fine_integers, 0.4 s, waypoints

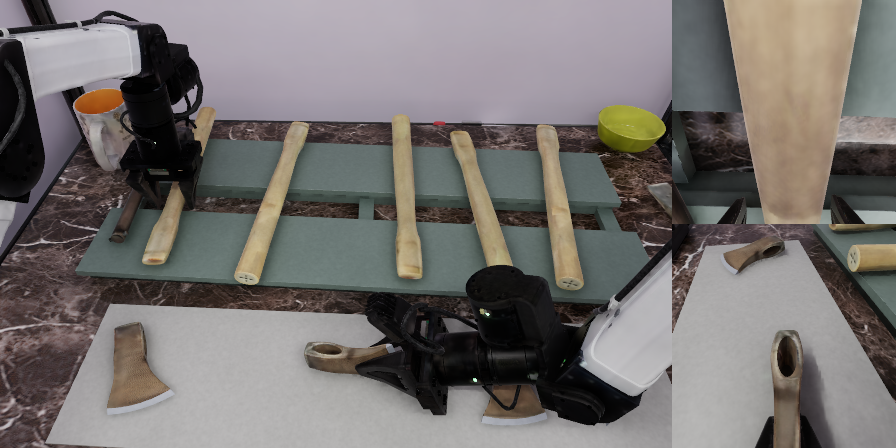R 187 11 29, 15 90 -41, 99 -17 0, 13. L 445 312 47, -5 1 -100, 3 -100 -1, 49. Camera -120 30 562, 71 4 -70, 5 -100 -1
18746,1053,2947,-16661,-14046,-10712,1331,44482,31213,4744,-31311,-461,853,4945

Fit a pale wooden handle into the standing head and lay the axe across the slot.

18648,959,2764,-16850,-14029,-10541,0,44376,31269,4924,-31256,-485,947,0
